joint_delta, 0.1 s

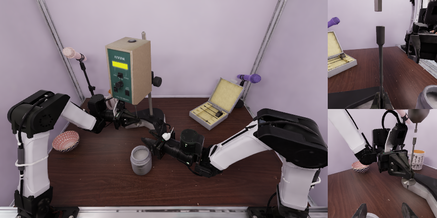R joints 66 109 46 61 8 1, 227 59 185, 53 85 -3, 85 -53 0, 44. L joints -18 120 56 63 84 0, 336 117 168, -20 -98 0, -98 20 -1, 3. Camera -166 -3 641, 77 0 -63, 0 -100 0

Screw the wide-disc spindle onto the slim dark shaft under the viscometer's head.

R500500500500500500501 L500492504490499498497
